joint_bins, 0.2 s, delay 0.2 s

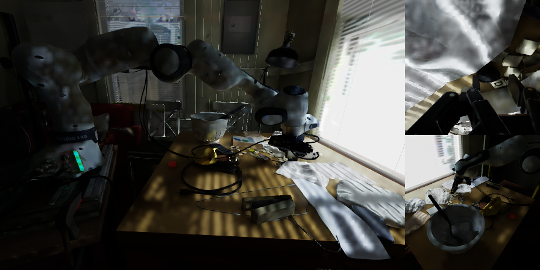R joints -16 73 -2 -51 35 142 -65, 842 -200 21, 45 22 -87, -42 91 1, 40. Camera 182 -676 324, 38 88 -28, 92 -40 2

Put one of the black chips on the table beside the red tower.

128 127 128 126 128 128 127 117
